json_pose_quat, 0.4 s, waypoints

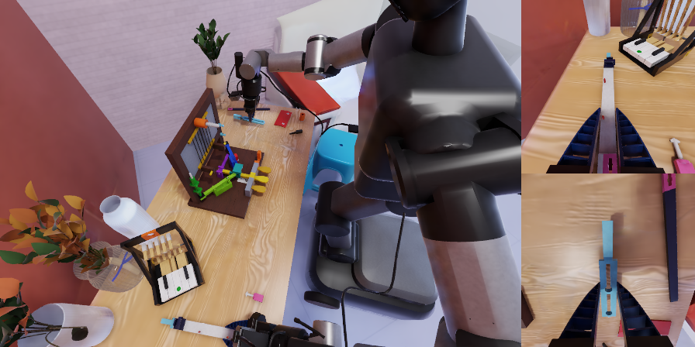R 458 -361 43, 6 1 -100, -4 -100 -1, 25. L 305 509 38, 86 6 -50, 7 -100 0, 24. Camera 220 458 796, 13 -55 -83, -97 -22 -1
{"right": {"position": [0.458, -0.361, 0.043], "rotation": [0.004, -0.999, 0.018, -0.030], "gripper": 0.025}, "left": {"position": [0.305, 0.509, 0.038], "rotation": [0.018, -0.866, -0.028, -0.498], "gripper": 0.024}}

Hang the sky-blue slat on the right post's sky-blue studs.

{"right": {"position": [0.445, -0.419, 0.046], "rotation": [-0.192, -0.980, 0.024, -0.037], "gripper": 0.000}, "left": {"position": [0.306, 0.511, 0.040], "rotation": [0.019, -0.866, -0.028, -0.498]}}
